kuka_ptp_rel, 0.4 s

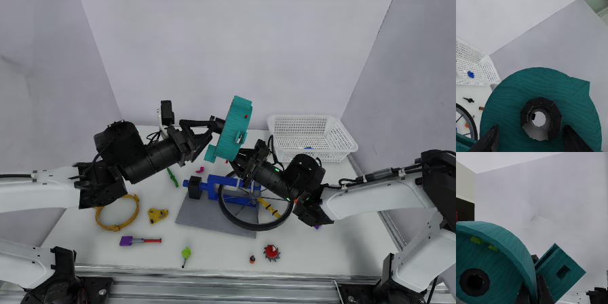R joints 58 94 43 65 -3 100, 241 9 303, 47 85 24, -3 28 -96, 8. L joints -58 69 46 30 -3 -60, 233 55 367, 58 -80 11, -46 -22 86, 54. Camera -174 11 666, 75 0 -66, 2 -100 2

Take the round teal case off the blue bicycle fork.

R: PTP_REL {A1 0.07, A2 0.14, A3 0.21, A4 -0.16, A5 0.11, A6 -0.02}
R: GRIP(0.0)
L: PTP_REL {A1 0.12, A2 2.95, A3 1.95, A4 1.51, A5 0.30, A6 0.07}
L: GRIP(52.9)
